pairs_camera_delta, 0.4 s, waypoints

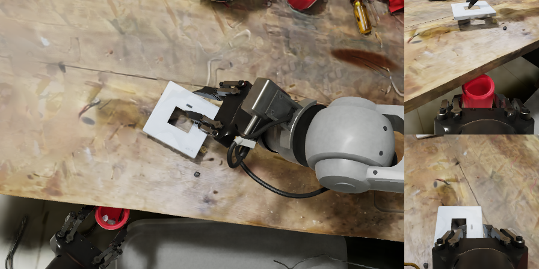R -14 -48 824, -60 -20 78, 46 -88 13, 30. L -145 127 891, 39 -53 75, 77 64 4, 54. Camera 847, 12 -10 -99

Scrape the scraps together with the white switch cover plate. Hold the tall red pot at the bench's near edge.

R: position x=+36 y=-48 z=+7 rotation rx=+0.7 ry=+0.0 rz=-2.5 grip=-30 | L: position x=+27 y=+7 z=+4 rotation rx=-0.2 ry=+0.2 rz=+0.0 grip=-41
